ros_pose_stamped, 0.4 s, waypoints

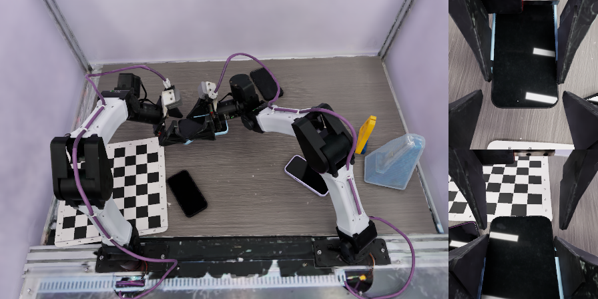R 360 135 128, -16 98 -12, 99 16 -1, 75. L 357 164 132, 15 -84 -52, -98 -17 0, 89. Camera -202 12 948, 50 3 -86, -2 -100 -4
right_pose: {position: {x: 0.3604, y: 0.1348, z: 0.1281}, orientation: {x: -0.487, y: -0.567, z: -0.427, w: 0.509}}
right_gripper: {position: 0.0745}
left_pose: {position: {x: 0.3574, y: 0.1638, z: 0.1322}, orientation: {x: 0.668, y: -0.559, z: 0.375, w: 0.317}}
left_gripper: {position: 0.0888}

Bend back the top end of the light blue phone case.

right_pose: {position: {x: 0.3604, y: 0.1342, z: 0.1218}, orientation: {x: -0.492, y: -0.565, z: -0.419, w: 0.513}}
right_gripper: {position: 0.0648}
left_pose: {position: {x: 0.3565, y: 0.1639, z: 0.1301}, orientation: {x: 0.669, y: -0.557, z: 0.374, w: 0.321}}
left_gripper: {position: 0.0892}
